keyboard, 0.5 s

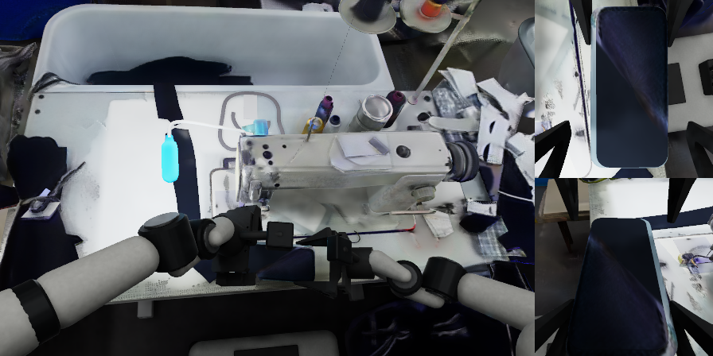R 143 744 176, -90 43 8, 8 -1 100, 74. L 52 713 182, 51 86 -4, -6 -1 -100, 89. Camera 827, 9 90 43, 99 -10 0

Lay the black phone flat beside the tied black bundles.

R> x41 L> d6 f14 w2
